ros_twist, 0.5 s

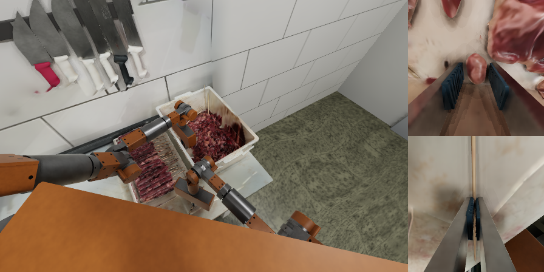R 269 90 12, -1 0 -100, -27 -96 0, 3. L 561 215 17, 0 0 -100, -65 -76 0, 33. Base. Head 12 54. Camera 60 11 831, 57 11 -81, 20 -98 1

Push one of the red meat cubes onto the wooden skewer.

right_twist: {linear: {x: 0.000, y: 0.000, z: 0.000}, angular: {x: 0.00, y: 0.00, z: 0.00}}
right_gripper: {position: 0.000}
left_twist: {linear: {x: 0.000, y: 0.000, z: 0.000}, angular: {x: 0.00, y: 0.00, z: 0.00}}
left_gripper: {position: 0.027}
cmd_vel: {linear: {x: 0.000, y: 0.000}, angular: {z: 0.000}}
head: {pan: 0.00, tilt: 0.00}
